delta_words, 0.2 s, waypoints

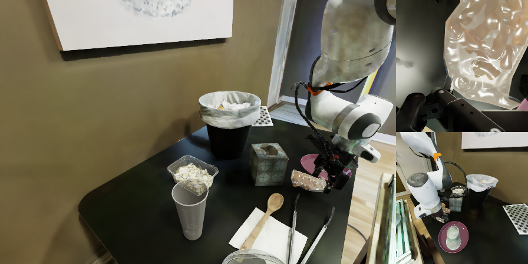R 444 523 551, -25 97 2, 8 0 100, 82. Camera 553, -1 46 89, 100 3 0

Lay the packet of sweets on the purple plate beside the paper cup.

R up 4 near 5 tipnear 1 close 10
